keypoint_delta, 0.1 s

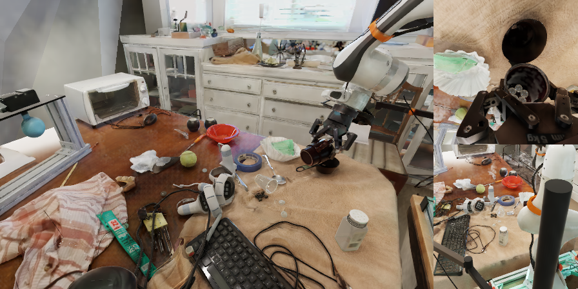R 355 414 628, -38 90 -21, 48 0 -88, 75. Camera 506, -1 52 86, 100 1 0

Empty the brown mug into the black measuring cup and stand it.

R509506505504491456465491527
